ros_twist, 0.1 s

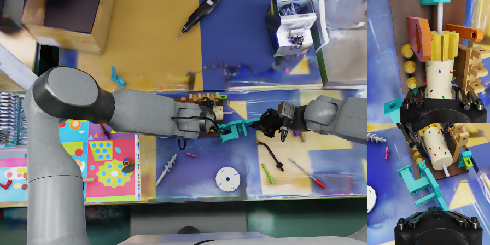R 407 -218 63, 12 45 -88, 97 -26 0, 0. L 458 -95 66, 32 -32 -89, 94 0 34, 50. Camera 136 23 1135, 26 -1 -96, -3 -100 0

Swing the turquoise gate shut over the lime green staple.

right_twist: {linear: {x: 0.000, y: 0.000, z: 0.000}, angular: {x: 0.00, y: 0.00, z: 0.00}}
right_gripper: {position: 0.000}
left_twist: {linear: {x: -0.002, y: 0.049, z: 0.002}, angular: {x: 0.00, y: 0.00, z: 0.00}}
left_gripper: {position: 0.008}
